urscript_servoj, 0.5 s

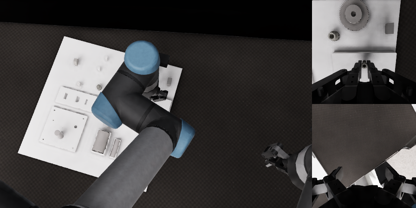R joints -203 -116 116 -89 -91 17, 328 -247 310, -1 -1 -100, -64 -77 1, 85. L joints -211 -64 104 -130 -90 -17, 569 63 52, -1 1 -100, -25 -97 0, 11. Camera 239 20 1111, 28 1 -96, 4 -100 0
servoj([-3.5423, -2.0324, 2.0306, -1.5604, -1.5840, 0.2893]) # right
rq_move(0) # right
servoj([-3.6851, -1.1110, 1.8236, -2.2775, -1.5666, -0.2909]) # left
rq_move(221) # left

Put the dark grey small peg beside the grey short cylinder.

servoj([-3.6843, -1.1429, 1.8080, -2.2354, -1.5668, -0.2900]) # left
rq_move(254) # left
